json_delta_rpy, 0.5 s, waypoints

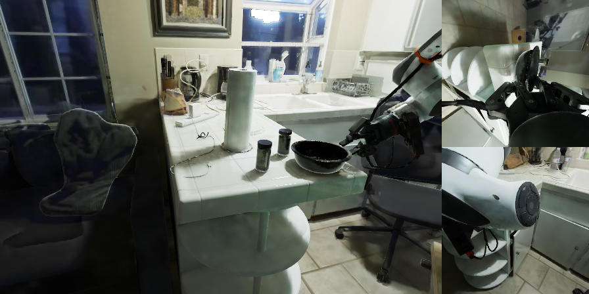R 415 -221 55, 59 64 -49, 34 36 87, 42. Camera 295 575 341, 58 -72 -38, -78 -63 1

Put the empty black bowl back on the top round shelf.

{"arm": {"position": {"x": 2.0, "y": 2.6, "z": -4.2}, "rotation": {"roll": -0.9, "pitch": 0.0, "yaw": -0.8}, "grip": 0.00}}
